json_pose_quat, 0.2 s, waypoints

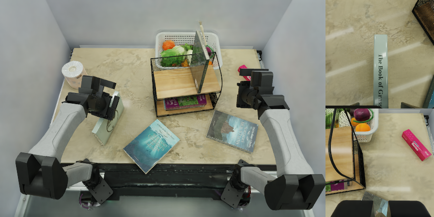R 290 -301 197, 68 0 -74, 0 -100 0, 0. L 255 263 131, 46 -16 -87, -32 -95 0, 69. Camera -158 14 939, 49 0 -87, 1 -100 1
{"right": {"position": [0.290, -0.301, 0.197], "rotation": [0.001, 0.932, 0.001, 0.363], "gripper": 0.000}, "left": {"position": [0.255, 0.263, 0.131], "rotation": [0.043, 0.955, -0.158, 0.248], "gripper": 0.069}}

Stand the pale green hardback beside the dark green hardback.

{"right": {"position": [0.294, -0.303, 0.221], "rotation": [0.001, 0.918, 0.003, 0.397]}, "left": {"rotation": [0.040, 0.955, -0.158, 0.248]}}
